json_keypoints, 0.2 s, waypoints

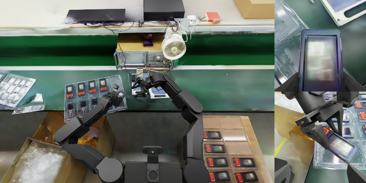R 503 106 934, -23 85 -47, 96 27 1, 70. L 508 224 846, 59 -31 -75, -44 -90 2, 53. Camera -123 48 1860, 56 3 -83, 2 -100 -3
{"right": {"points": [530.8, 4.0, 990.5, 459.6, 94.1, 933.5, 546.3, 118.0, 934.0]}, "left": {"points": [437.0, 260.9, 935.4, 491.2, 191.4, 846.1, 523.8, 257.1, 844.9]}}

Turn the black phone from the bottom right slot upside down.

{"right": {"points": [530.4, 4.3, 990.6, 459.2, 94.2, 933.3, 546.2, 118.2, 933.9]}, "left": {"points": [436.3, 283.3, 946.2, 485.5, 210.2, 859.0, 520.3, 261.9, 857.5]}}
